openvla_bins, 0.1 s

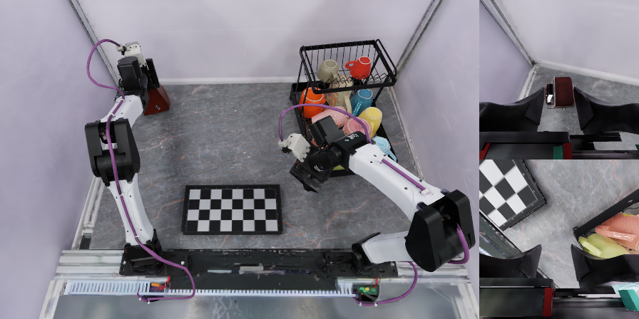R 217 56 904, -30 28 91, 51 -76 40, 69. L -348 -295 1074, -20 -61 77, 97 -21 8, 63. Camera 942, -3 -50 -87

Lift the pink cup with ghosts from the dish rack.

136 123 124 131 132 141 186 128 128 128 129 127 128 78
